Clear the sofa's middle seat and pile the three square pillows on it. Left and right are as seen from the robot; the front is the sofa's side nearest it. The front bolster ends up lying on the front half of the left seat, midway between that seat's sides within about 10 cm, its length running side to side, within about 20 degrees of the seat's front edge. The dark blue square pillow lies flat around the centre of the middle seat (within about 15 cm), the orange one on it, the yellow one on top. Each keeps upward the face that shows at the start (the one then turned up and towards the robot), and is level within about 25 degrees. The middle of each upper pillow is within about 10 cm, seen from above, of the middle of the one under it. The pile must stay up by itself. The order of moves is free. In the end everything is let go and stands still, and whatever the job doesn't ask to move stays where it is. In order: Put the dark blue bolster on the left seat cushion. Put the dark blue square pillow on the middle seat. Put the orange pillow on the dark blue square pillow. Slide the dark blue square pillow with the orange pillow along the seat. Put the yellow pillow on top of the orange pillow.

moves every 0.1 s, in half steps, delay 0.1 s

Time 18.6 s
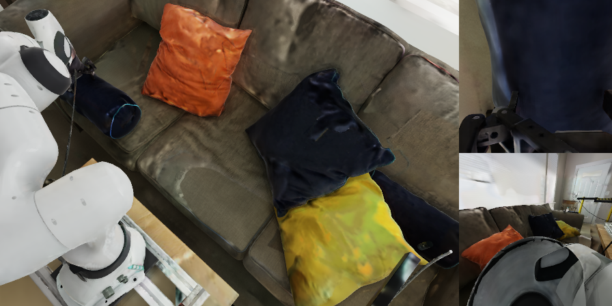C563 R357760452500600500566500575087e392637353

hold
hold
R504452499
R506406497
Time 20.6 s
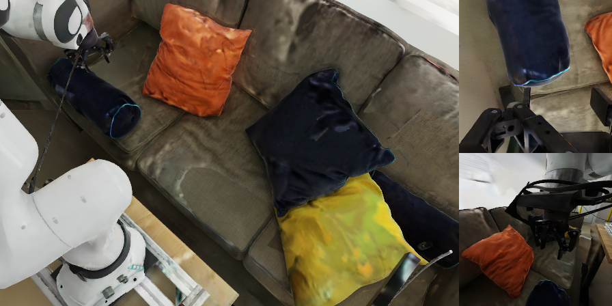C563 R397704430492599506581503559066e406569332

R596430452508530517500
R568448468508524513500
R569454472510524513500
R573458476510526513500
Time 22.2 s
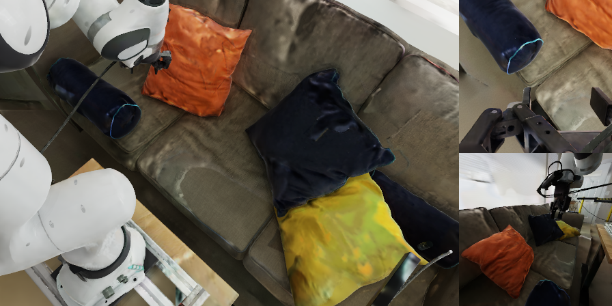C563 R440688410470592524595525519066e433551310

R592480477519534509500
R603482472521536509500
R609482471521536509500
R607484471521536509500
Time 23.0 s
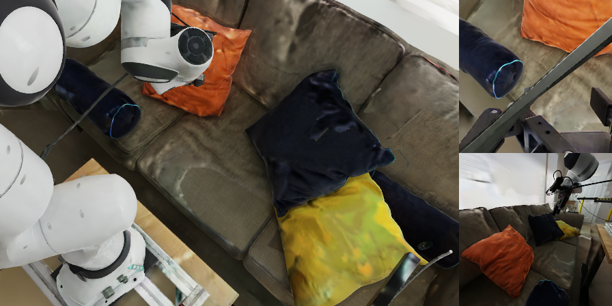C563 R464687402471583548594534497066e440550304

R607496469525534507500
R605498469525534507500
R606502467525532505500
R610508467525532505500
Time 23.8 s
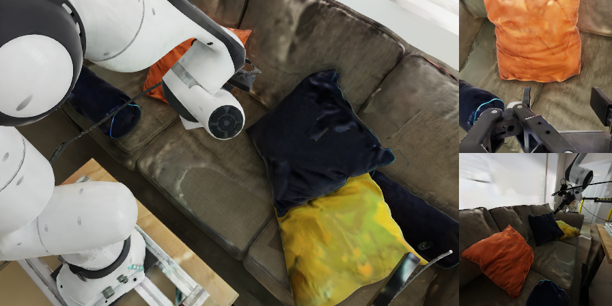C563 R490689392485566573588542480066e446551305

R593522469516524496500
R594524465516524496500e525522549
R596526464516524498500e530528554
R606528461520526497500
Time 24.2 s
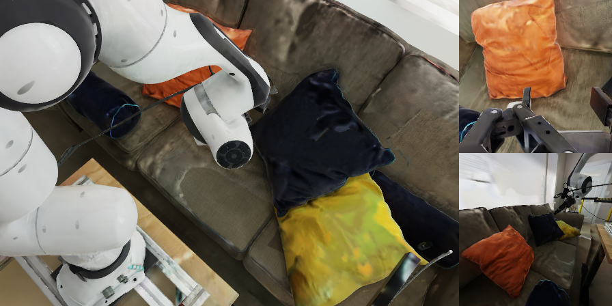C563 R501692387494558581586544475066e448553311

R592526465516522498500
R592530463514522496500
R592534465514522496500
R602536462518522496500
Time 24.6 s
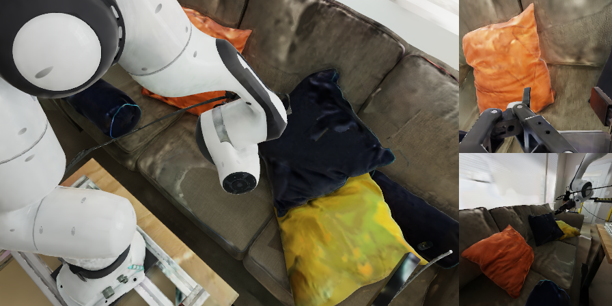C563 R512695382503549587584546471066e453557318

R588534468512518496500
R592540463512518496500
R594542463514518496500
R601542460516520496500
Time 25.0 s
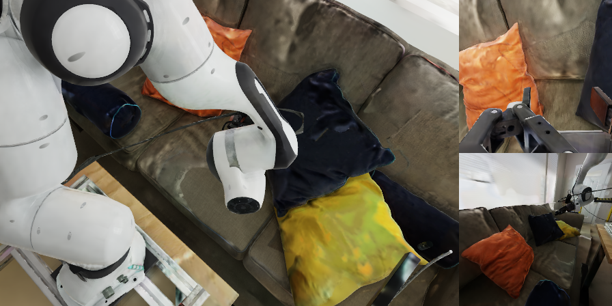C563 R522698377511541590582548468066e460564325

R586540464512516496500e568564537
R588544462512514496500e575570530
R590542461514514498500
R599544456518516498500
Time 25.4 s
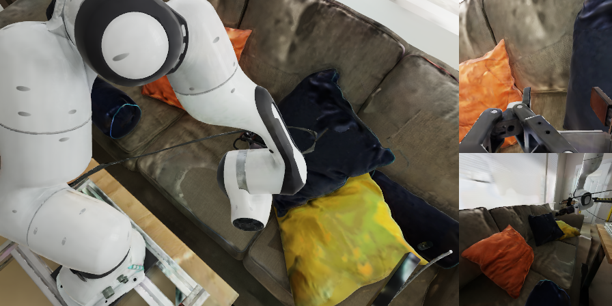C563 R532702372519533592580549466066e469572330

R583540460512514500500
R583546458512512500500
R583548458514512500500
R591550455516512502500
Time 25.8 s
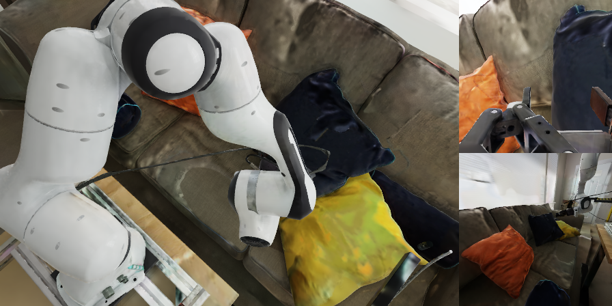C563 R542706367526525593579551465066e479581331

R577546459512510502500
R579550455515510504500e576580479
R581550455515510504500e575582471
R588550449519512505500
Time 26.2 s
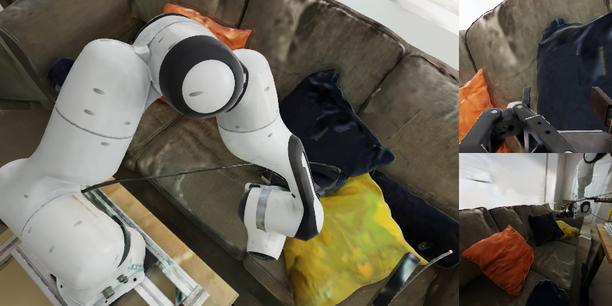C563 R552711361531517594577553465066e488591330

R575544457515510504500
R574548453515508508500
R576552453516504514500
R584554448519504518500
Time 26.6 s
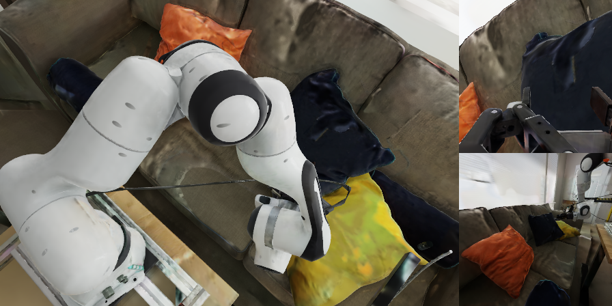C563 R561715354536509593576555465066e497600325

R571548456516502516500
R570550452518502516500e551580448
R572554452519502518500e550584441
R577556447521502519500
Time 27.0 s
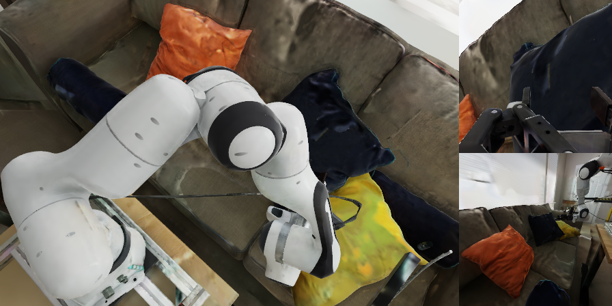C563 R570719348538503592573560468066e504609319

R564550455519500518500
R562554455516498516500
R561560459512498514500
R562562463512496514500
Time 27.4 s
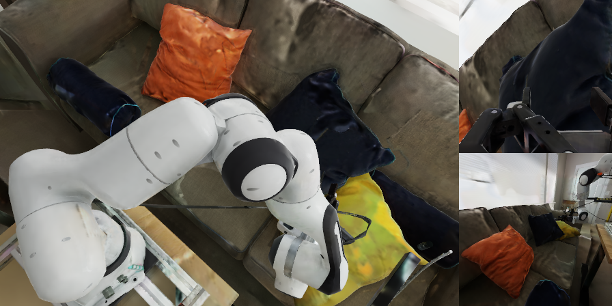C563 R580724341541497591569566470066e509618311

R550554471510496513500
R545552476508496511500
R538550481506496511500
R534548485503496510500
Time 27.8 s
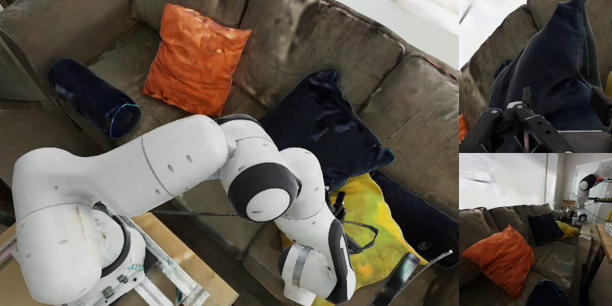C563 R586729337541495591568568473066e511626306

R533544487501496510500e508548471
R529542488501498510500e506542471
R527540488499498510500
R524542487498498512500
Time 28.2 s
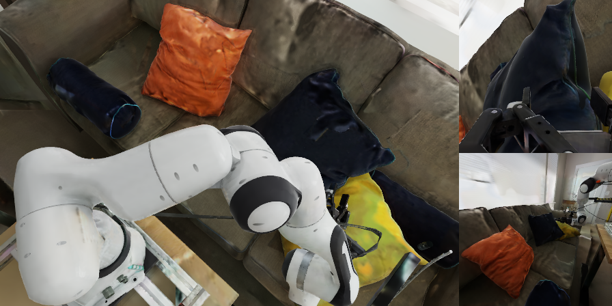C563 R590732336541492591569568474066e512631303

R523544489498496512500
R521544489496496513500
R517542492496496513500
R513538494496496513500
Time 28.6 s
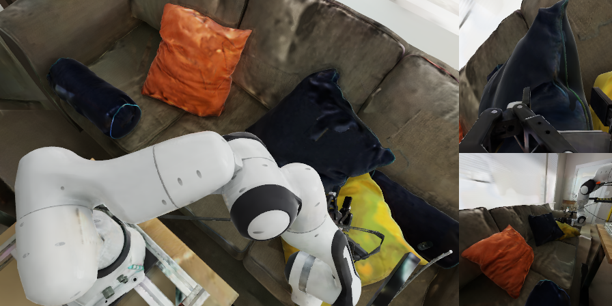C563 R592734334541492591569568475066e513634301

R509534495496496513500
R508532497496496513500
R505532495496496513500
R505532495496496513500
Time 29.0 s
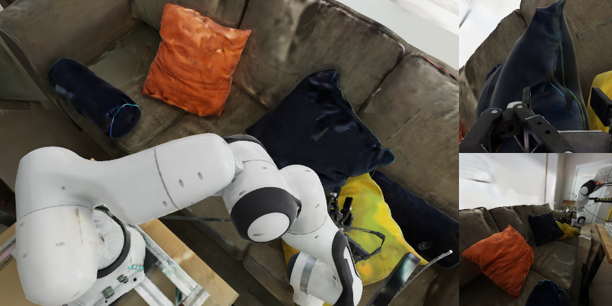C563 R593735334541492591569568475066e513635301

R503526495497496510500
R500518498499496508500
R498510498
R498504500
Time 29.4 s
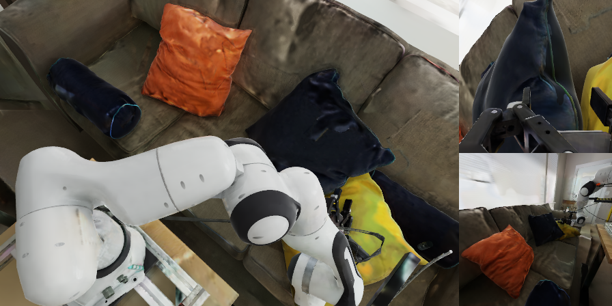C563 R594738334541495591566571475066e513637300

hold
hold
hold
hold
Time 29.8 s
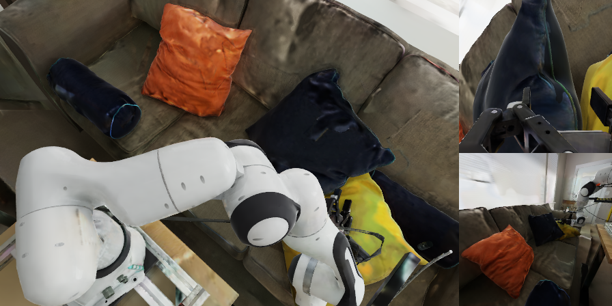C563 R594738334540495592566571475066e513638300

hold
R503494520
R507490539
R512488557498502498500
R516484569
R514484555
R515482548e498476514
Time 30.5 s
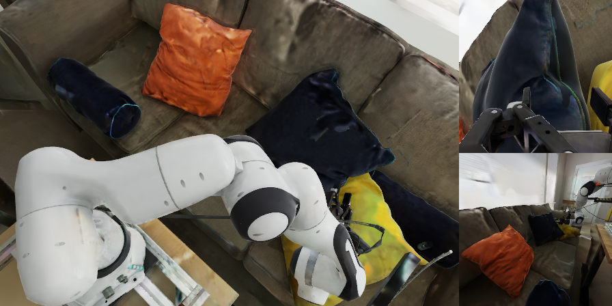C563 R594738340538495592566571476066e512637302

R517484538500506498500e499478508
R517484532500508498500
R514486526500506498500
R509486523500506498488
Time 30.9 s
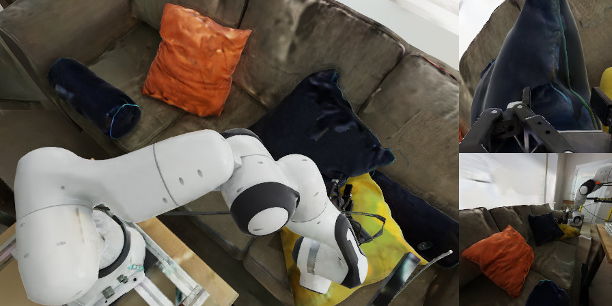C563 R596737346538496592566571476066e512635304

R507486521499504496488
R507486523499504496491
R505488522
R506488525500504498488
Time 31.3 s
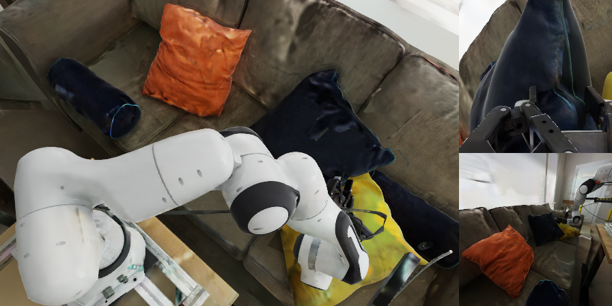C563 R597736348538496592566571476054e512634304

R506486529500504498488
R506486527500504498460
R504490526500504498460
R504492526500504498460
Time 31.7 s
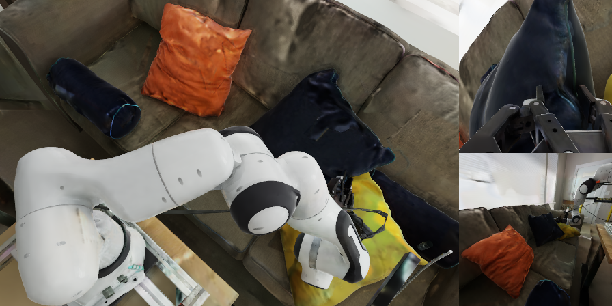C563 R597735349539496592566571476036e512634304

R501490524500504498469
R501490524500504498475
R501490524500504498475
R501490524500504498475
R501490524
R501490524
R501490524
R501490524
R501490524
R501490524
R501490524
R501490524
R501490524
R501490524
R501490524
R501490524
R490472516502502502490
R479454507503500506490
R467436498505498509490
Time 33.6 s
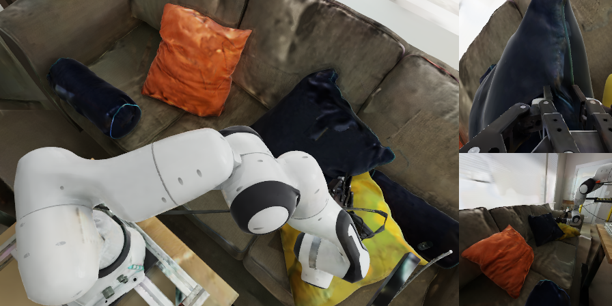C563 R597735349539496592566571475025e512633304

R458420492508496511490
R449402481510494515490
R442388472513494518490
R435380465513494520477
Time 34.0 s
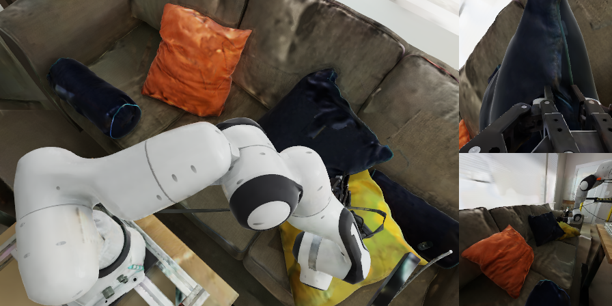C563 R593730348537497593563574477023e512626305

R430378461515494522478e486378486
R417390471512498531480e479372491
R407402485511502537481
R412416494511504535482
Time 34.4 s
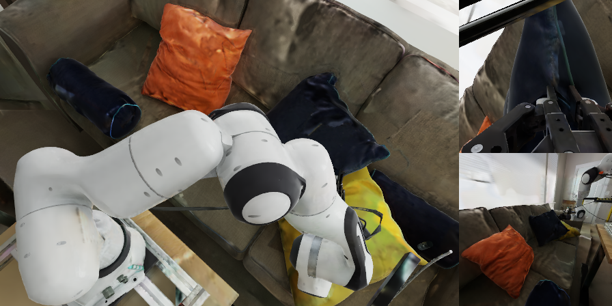C563 R584720344533499594556581481017e511614304

R406428507507504537483
R401434518508502541483
R410436521507502539483
R408436523508498541490
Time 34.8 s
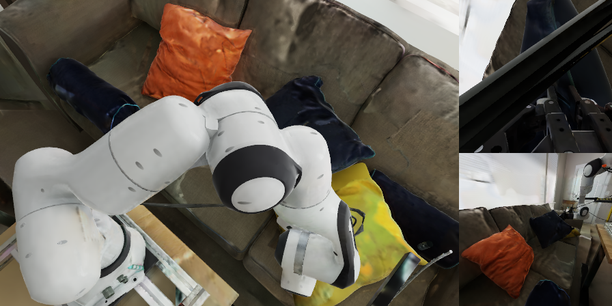C563 R570716346532506594540590480017e507602306

R406438521508494543490
R423440513507494537490
R432456507507486535490e478450489
R442474504507478535490e492476487
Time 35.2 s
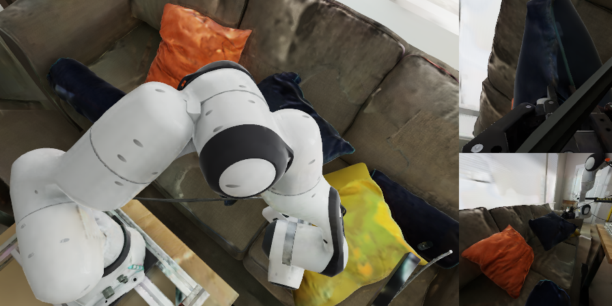C563 R559715349527512596527594481017e504595308

R458504500511470535490
R473530496513466535490
R493526493514474526490
R499542494518476526490
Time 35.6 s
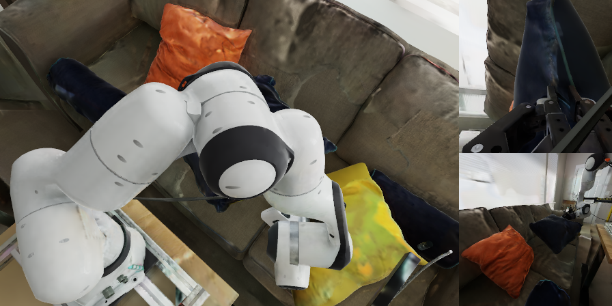C563 R551720349510517598516597482017e504597307

R497546496522478527490
R494544501524478529490
R496526503524484525490
R496516503524488525490
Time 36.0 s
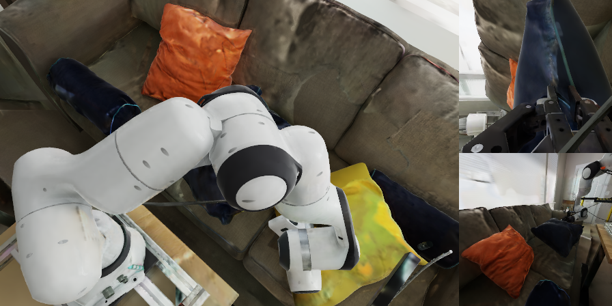C563 R550731349499517599509598483017e509609307

R496504503524490525490
R496496503524490525490
R496490503523492523490
R498484502521492521490
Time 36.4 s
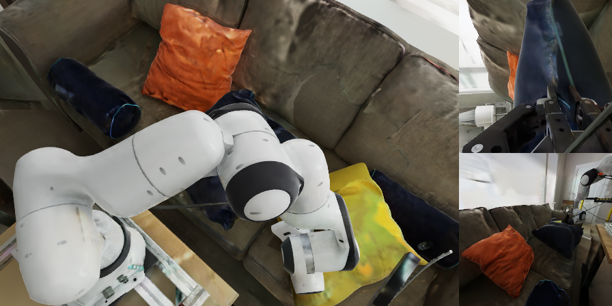C563 R549738349492514599503599486017e511619306

R496480501521494519490
R496478501521494519490
R496476501521496519490
R496476501521496519490
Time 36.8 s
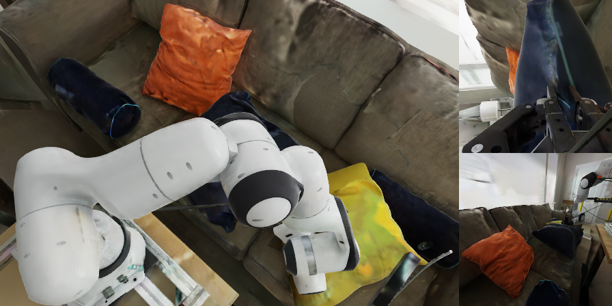C563 R549742349489513599500599487017e512624305

R496472501521496517490
R496466501520498515490
R498462500518498514490e506508473
R498458498518500514490
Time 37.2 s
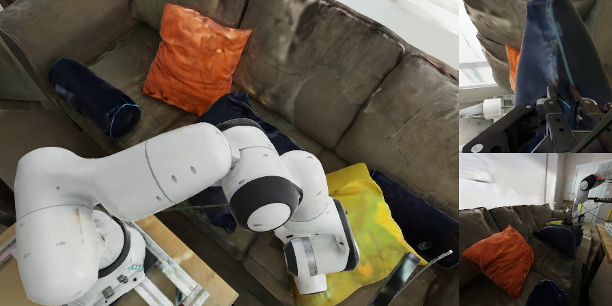C563 R548744349487511599498599488017e512627304

R498456498518500514490
R500456498516500512490
R500460498516500510490
R498466500513500508490
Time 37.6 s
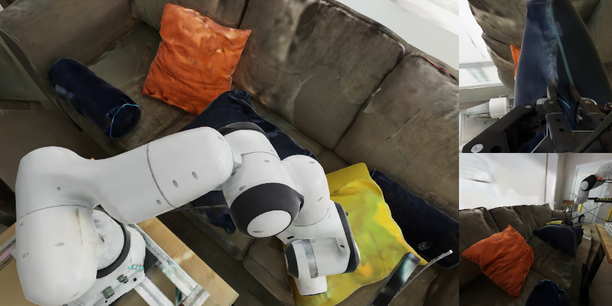C563 R548742349487508599495600492017e513628302

R497478505509500505490
R497488505
R497496505
R497500505
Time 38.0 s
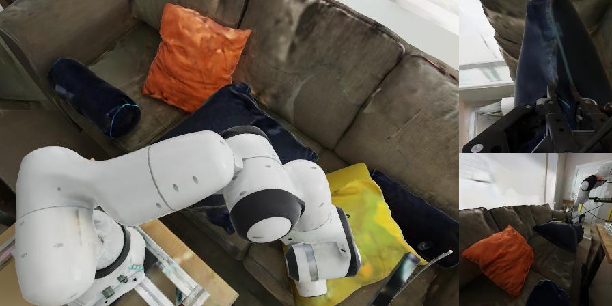C563 R548739349487502599492600497017e513628300

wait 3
R488508512486504490490
R475514524473508483490
R466522535462514475490
R463522541453518468490
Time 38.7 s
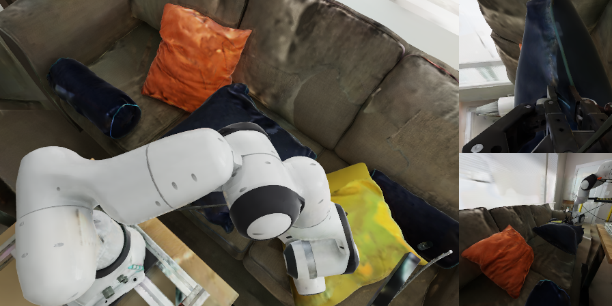C563 R547740350487506599494600493017e512625303

R465524537455518470490
R463528527458518472490
R475542510471514480490
R487560494480512485490
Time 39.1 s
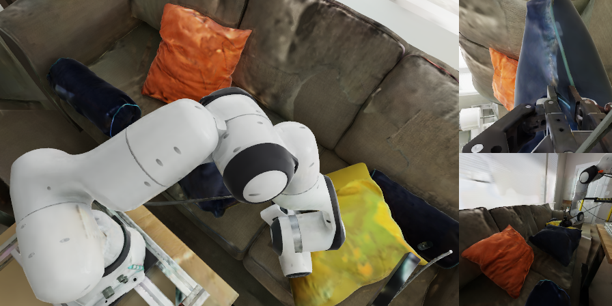C563 R542745358494525597505597476017e508616313

R503570479484510486490
R516580470482508486490
R526584466480506485490
R532586467478502485490e506540497
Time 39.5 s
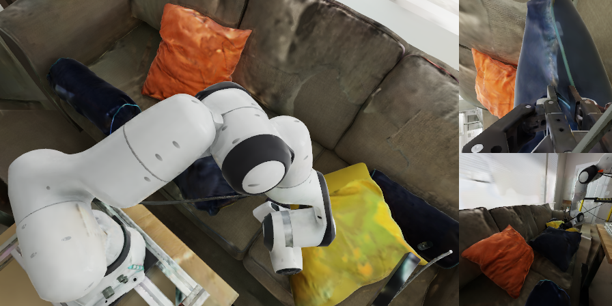C563 R540751358497531595507595470017e507617316

R534590465473500483490e504540499
R535596461471500482490
R530596457469498482490
R527584460473500483490
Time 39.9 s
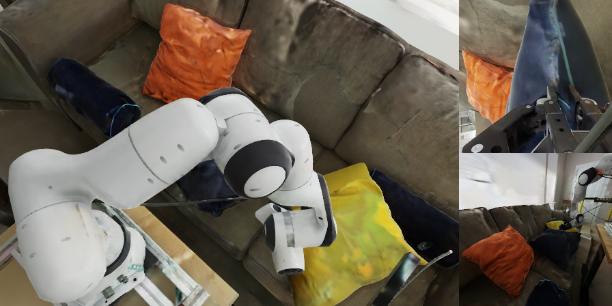C563 R542756357497534594508594467017e508620315

R523582459473500483490
R522584457471498482490
R522586455471498482490
R524588452469498480490
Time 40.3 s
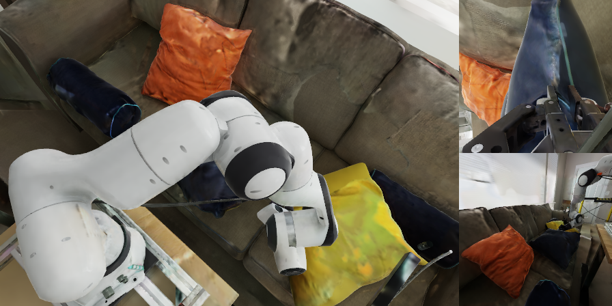C563 R543758357497535594508594465017e508622315

R523590448469498480490
R521590449469498478490
R521588449469498478490
R519586449469498478490
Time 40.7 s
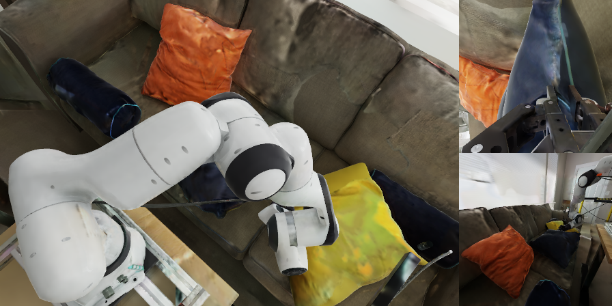C563 R544760356497536593508593464018e508623315

R517582449469498480490
R517580449471498480540
R515578449471498480540
R515576451471498480540
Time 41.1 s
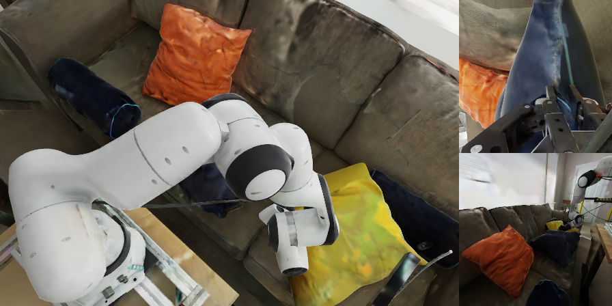C563 R545763355497539592509592461024e508624315

R510552468482498484534
R508526485490498489525
R505510495495498493516
R502500500497500496506
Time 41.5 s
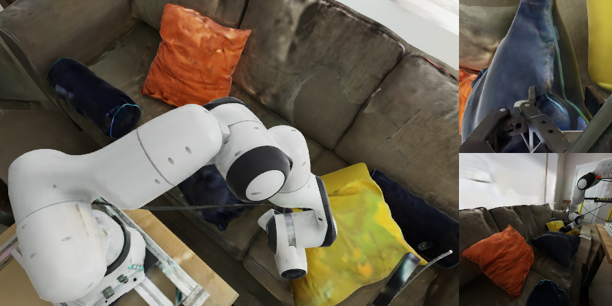C563 R546771350500548588516587453059e508627316

hold
R498496500
R498496498
R498496498
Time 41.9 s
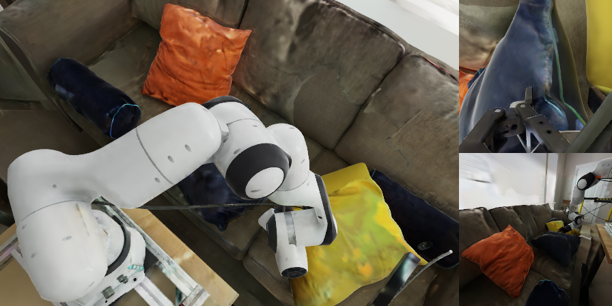C563 R547771350500549587517586452062e507627317

R498496498
R498496498
R498496498
R498494498
R500494500
R500494500
R502494502
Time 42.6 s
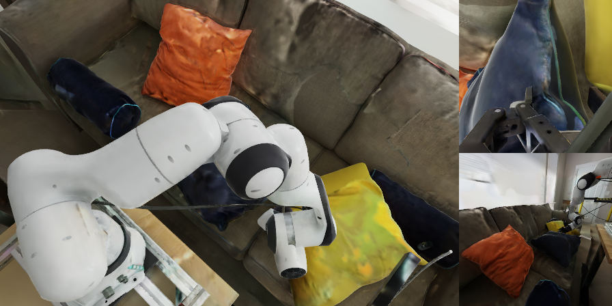C563 R546771350500549587517586452062e507627317

R502494502
R502494502
R500494502
hold
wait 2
